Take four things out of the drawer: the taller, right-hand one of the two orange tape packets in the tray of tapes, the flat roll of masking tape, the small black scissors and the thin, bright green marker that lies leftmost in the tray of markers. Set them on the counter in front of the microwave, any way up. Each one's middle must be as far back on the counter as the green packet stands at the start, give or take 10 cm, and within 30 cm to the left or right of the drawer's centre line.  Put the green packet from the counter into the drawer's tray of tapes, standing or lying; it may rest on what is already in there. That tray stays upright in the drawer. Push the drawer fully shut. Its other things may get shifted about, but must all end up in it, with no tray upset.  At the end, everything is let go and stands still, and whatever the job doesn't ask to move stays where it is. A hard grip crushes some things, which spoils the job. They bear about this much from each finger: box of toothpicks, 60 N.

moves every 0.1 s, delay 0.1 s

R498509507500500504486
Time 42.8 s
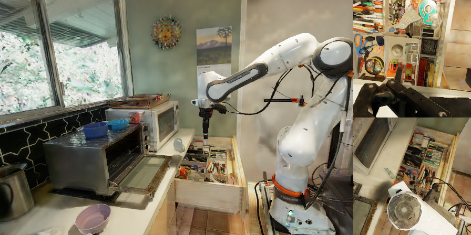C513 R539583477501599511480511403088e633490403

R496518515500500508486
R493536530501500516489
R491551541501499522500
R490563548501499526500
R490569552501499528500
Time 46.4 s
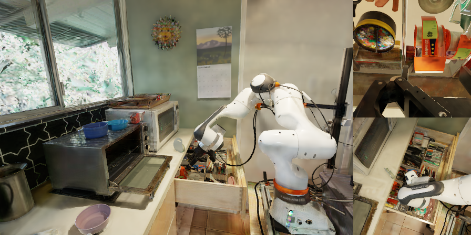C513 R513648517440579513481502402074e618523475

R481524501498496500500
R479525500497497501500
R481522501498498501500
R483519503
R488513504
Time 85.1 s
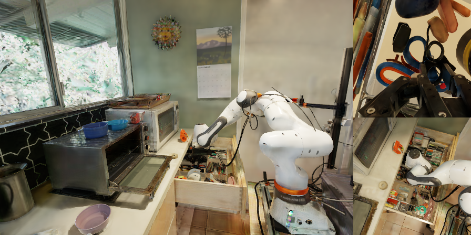C513 R531671551489599502401489492029e608539483

R499505501
R499505501
R499504501
R500495500
R501487500
R506476499
R511466497
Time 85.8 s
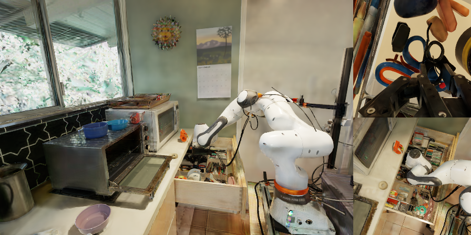C513 R531670552487599502401488493029e610538483

R525455492
R538447486500498497490
R542450483500498496490
R539457477499498496490
R528471475498498496490
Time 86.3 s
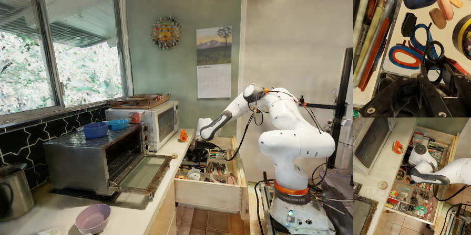C513 R538656555485599505401485493029e616532480

R518483475497497496490
R511491477497497497490
R508494479497498497490
R508495481497498497490
R508494483497498497490
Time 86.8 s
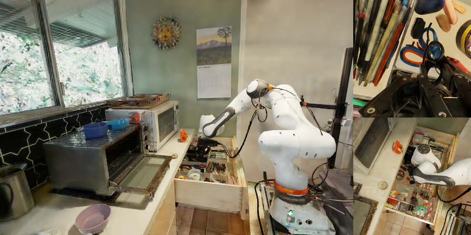C513 R540654552486599504401486492029e618526477

R508493487498499497490
R507493493
R506495497
R504498500
R503502501
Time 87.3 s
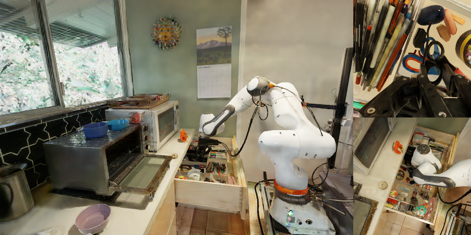C513 R542651548488599502401489491029e618523475

R501503502
R499504502
R497503502
R496502502
R496502502
